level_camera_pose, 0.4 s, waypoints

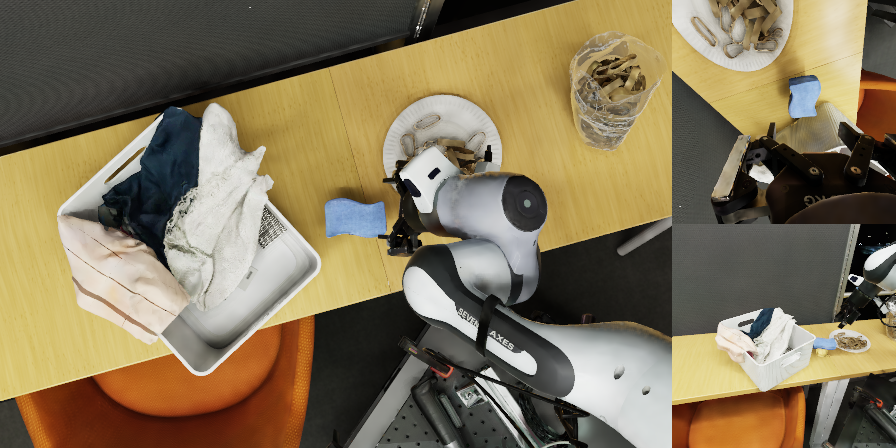R 70 1129 98, -44 90 6, -9 2 -100, 89. Camera 1315, -1 100 6, 100 1 0
R518782274456590506491502400089

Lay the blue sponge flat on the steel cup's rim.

R519783272458591503491500400089
